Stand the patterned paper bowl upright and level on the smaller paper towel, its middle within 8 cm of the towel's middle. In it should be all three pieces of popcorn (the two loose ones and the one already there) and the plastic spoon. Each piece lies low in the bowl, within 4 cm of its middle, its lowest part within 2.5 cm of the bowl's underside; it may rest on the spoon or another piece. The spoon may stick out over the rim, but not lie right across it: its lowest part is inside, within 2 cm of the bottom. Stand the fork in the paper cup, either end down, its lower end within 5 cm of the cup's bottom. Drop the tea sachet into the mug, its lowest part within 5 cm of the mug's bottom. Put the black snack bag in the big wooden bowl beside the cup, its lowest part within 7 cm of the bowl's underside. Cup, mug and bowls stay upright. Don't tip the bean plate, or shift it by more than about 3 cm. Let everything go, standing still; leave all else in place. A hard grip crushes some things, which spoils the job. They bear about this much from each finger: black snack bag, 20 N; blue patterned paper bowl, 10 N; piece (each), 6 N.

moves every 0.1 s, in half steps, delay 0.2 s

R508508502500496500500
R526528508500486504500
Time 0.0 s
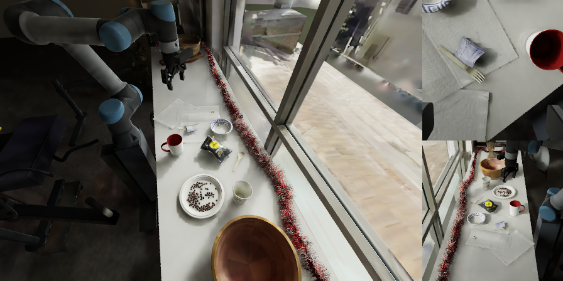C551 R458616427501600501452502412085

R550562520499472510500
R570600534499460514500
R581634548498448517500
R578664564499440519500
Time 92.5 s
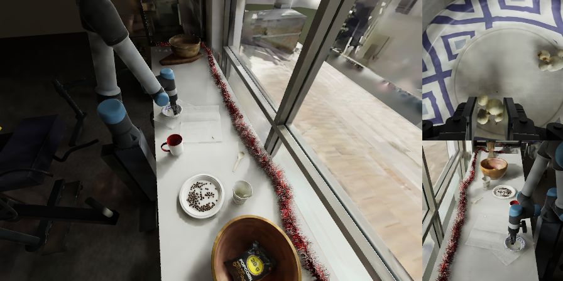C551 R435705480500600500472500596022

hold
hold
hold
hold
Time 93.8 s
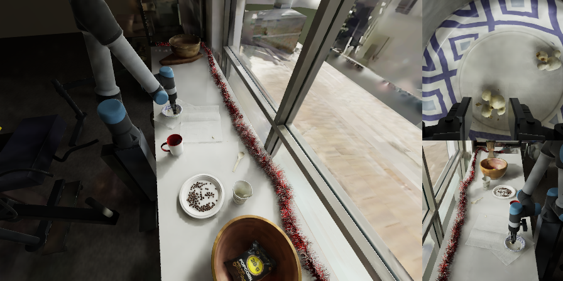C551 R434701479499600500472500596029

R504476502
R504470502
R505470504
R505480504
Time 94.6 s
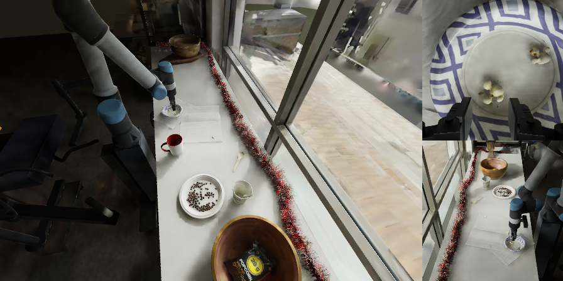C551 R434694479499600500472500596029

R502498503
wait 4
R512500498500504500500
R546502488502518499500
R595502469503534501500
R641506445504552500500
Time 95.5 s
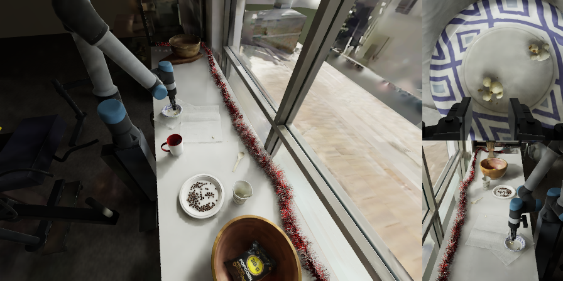C551 R436693479500600500473500596029

R674508417507562501500
R688512386508572498500
R690512357509574500500
R676514336508574498500
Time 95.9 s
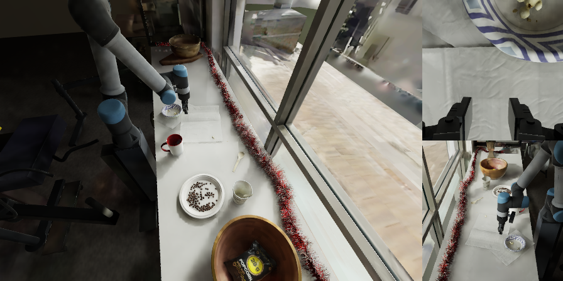C551 R461694468501600504505496600029

R654516325508570498500
R621518332506562499500
R588516360504548500500
R551510409504530500500
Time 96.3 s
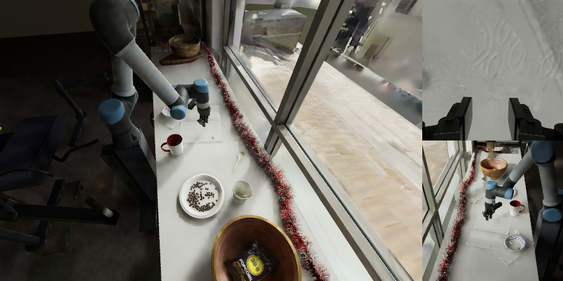C551 R492696439505600507548491587029

R520506459502514499500
R505502488
hold
hold
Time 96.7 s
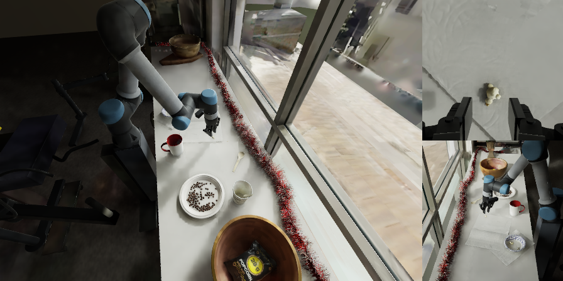C551 R501698424507599508563489577029

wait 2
R501510502
R502516503
R503518505
R505514504
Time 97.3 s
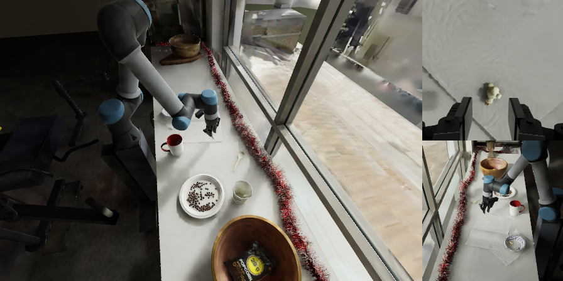C551 R501699424507599508563490577029

R505512504
R504512502
R502510503
R502510503
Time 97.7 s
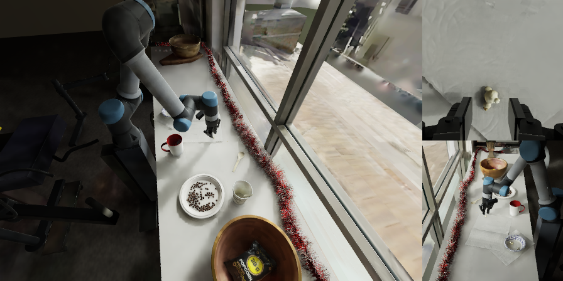C551 R502701424506599508563490577029

R502510503
R501510502
R501508502
R501508502
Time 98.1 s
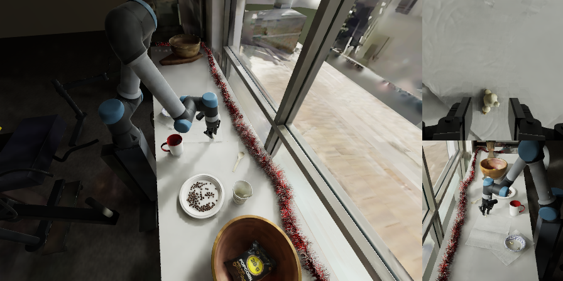C551 R502703425507599508563490577029

R501508502
R501506502
R501506502
R499504503
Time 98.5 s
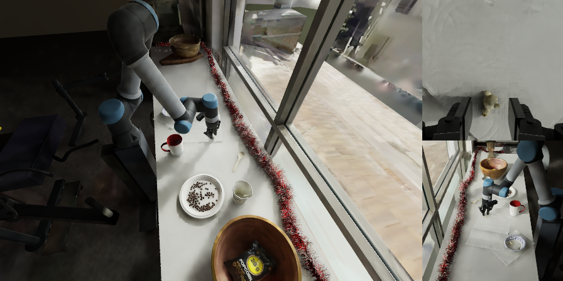C551 R502705425507599508563490577029

R499504503
R499504503
R501506502
R499506503
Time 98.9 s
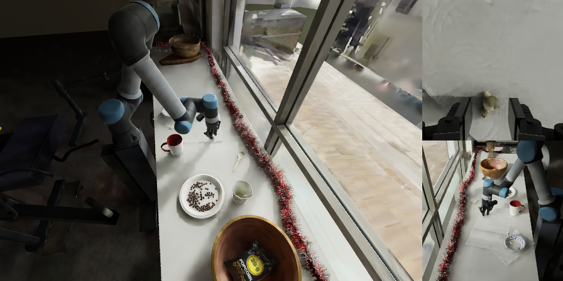C551 R502705425507599508563489577029

R499506503
R499506503
R499506503
R499506503
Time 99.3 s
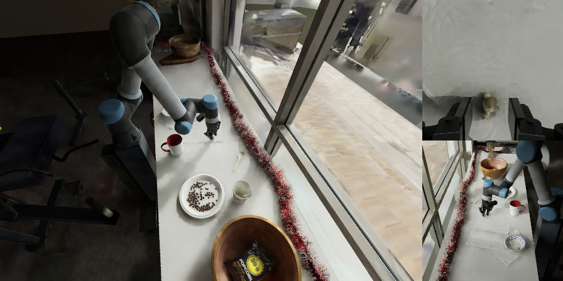C551 R503706425507599508563489577029

R499504503
hold
R499500503500500500491
R499500503500500500491
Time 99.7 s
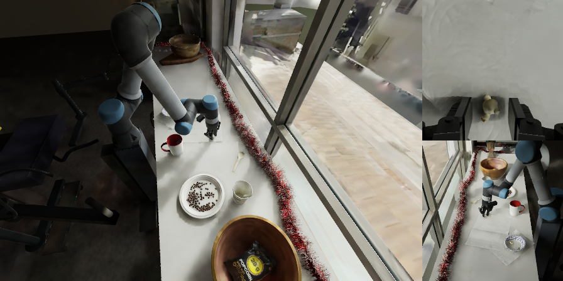C551 R503707425507599508563489577029

R501500502500500500492
hold
R500500500500500500494
R500500500500500500494
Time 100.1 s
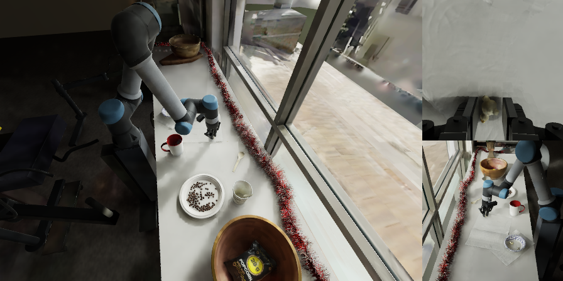C551 R503707425507599508563489577020

R500500500500500500495
hold
hold
hold
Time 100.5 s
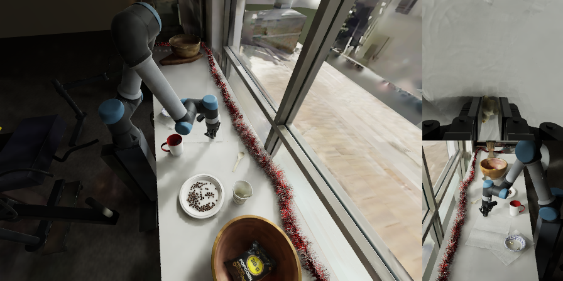C551 R503707425507599508563489577015

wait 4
R500500500500500500506
R500500500500500500506
R500500500500500500505
hold
R500500500500500500494
R500500500500500500494
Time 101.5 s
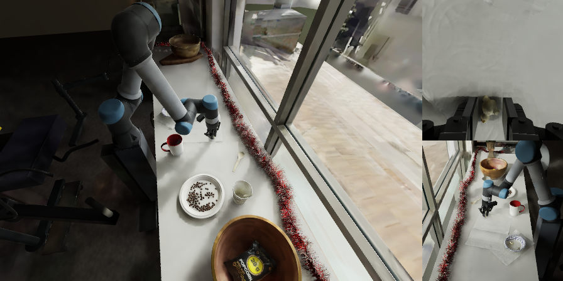C551 R503707425507599508563489577021

R500500500500500500495
hold
hold
hold
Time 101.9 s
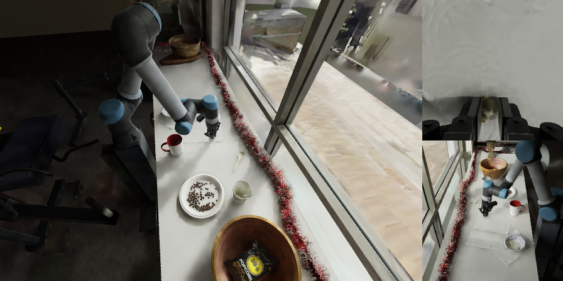C551 R503707425507599508563489577015

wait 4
R500500500500500500506
R500500500500500500506
R500500500500500500505
hold
R500500500500500500494
R500500500500500500494
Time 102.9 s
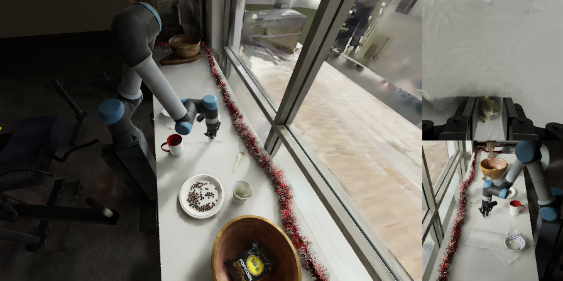C551 R503707425507599508563489577021

R500500500500500500495
hold
hold
hold
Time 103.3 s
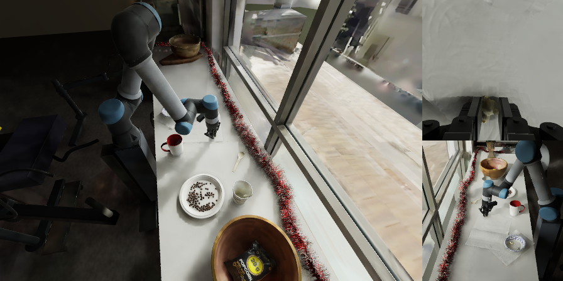C551 R503707425507599508563489577015

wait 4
R500488500
R500476500
R500466500
R502466499
R502464499
R502476499
